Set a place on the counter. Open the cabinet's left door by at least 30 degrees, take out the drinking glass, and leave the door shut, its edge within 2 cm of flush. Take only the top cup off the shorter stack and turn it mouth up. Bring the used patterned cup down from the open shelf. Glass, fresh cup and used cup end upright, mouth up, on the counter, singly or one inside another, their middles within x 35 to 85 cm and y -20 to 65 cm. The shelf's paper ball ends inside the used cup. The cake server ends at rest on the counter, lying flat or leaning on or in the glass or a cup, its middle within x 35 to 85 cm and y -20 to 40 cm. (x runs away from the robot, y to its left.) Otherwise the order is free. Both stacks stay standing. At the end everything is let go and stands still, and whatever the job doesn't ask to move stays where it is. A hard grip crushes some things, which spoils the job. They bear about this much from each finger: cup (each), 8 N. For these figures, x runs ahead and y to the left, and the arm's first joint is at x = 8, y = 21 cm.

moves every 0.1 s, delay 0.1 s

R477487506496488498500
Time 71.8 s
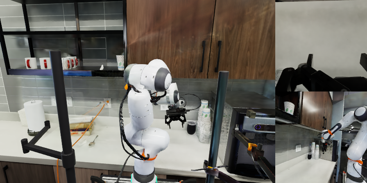C515 R570645527517599497402517512088e508530432

R454474512492476497500
R435460516488466494500
R427449517488461492500
R428443514488459491500
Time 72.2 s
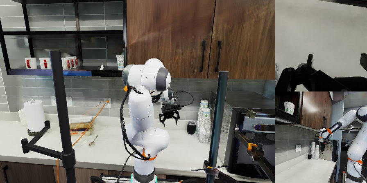C515 R554638532521597493403520485088e506531429

R431442511489459490500
R434441509490459489500
R436441508491458488500
R437439508492458487500
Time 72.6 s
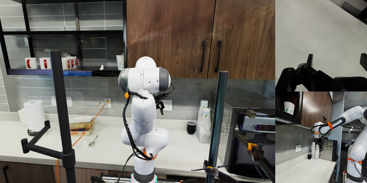C515 R531623536533594494420525445088e505532423

R438438508493458486500
R439435509494459485500
R439434510495459485500
R440432511496460485500
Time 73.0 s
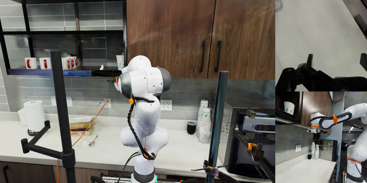C515 R510606539546589506454530416088e506534418

R441431512496461485500
R443430513497462484500
R443429514498462484500
R443428515499463484500
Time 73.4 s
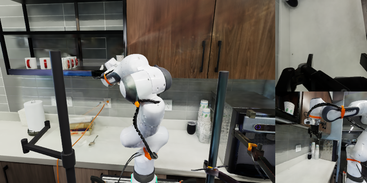C515 R492587542553581525495532406088e507534416

R442428515500464484500
R442429517501465483500
R441429519502466482500
R441430522503467481500
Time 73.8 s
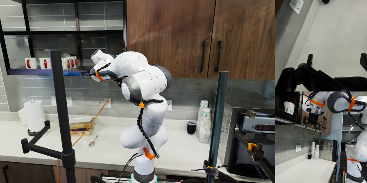C515 R474567546552572547534533412088e507534417

R440430525503468481500
R439431531504470481500
R438431537506471480500
R440433546507474479500
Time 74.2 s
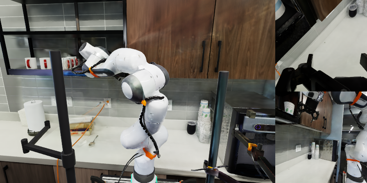C515 R458547551548559566565527429088e505533422

R442435552507477477500
R453439563507486475500
R462443572508493472500
R491461572504509475500
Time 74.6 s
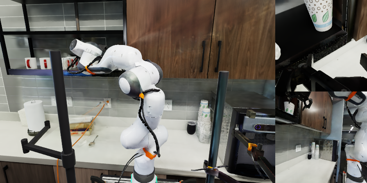C515 R444529565547538579582513445088e500531435

R516478568501522480500
R518490550499520489500
R510496534498512497500
R503495517498505501500
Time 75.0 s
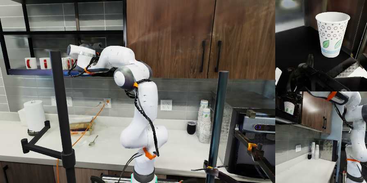C515 R448526581566526570573500431088e493531454

R501490504
R500487497
R501489497
R501493500
